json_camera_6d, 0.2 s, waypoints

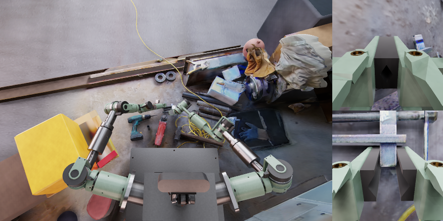R 63 19 1566, -5 5 100, 99 -13 6, 15. L -14 -46 1586, 51 -12 85, 85 -10 -52, 0. Camera 1491, 1 -36 -93
{"right": {"position": [0.063, 0.019, 1.566], "rotation": [-0.137, -0.990, 0.042, 0.989, -0.135, 0.057], "gripper": 0.015}, "left": {"position": [-0.014, -0.046, 1.586], "rotation": [-0.148, -0.988, -0.047, 0.847, -0.102, -0.522], "gripper": 0.000}}

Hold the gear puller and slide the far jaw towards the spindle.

{"right": {"position": [0.063, 0.019, 1.566], "rotation": [-0.137, -0.990, 0.042, 0.989, -0.135, 0.057], "gripper": 0.000}, "left": {"position": [-0.013, -0.044, 1.586], "rotation": [-0.141, -0.989, -0.039, 0.842, -0.100, -0.530], "gripper": 0.000}}
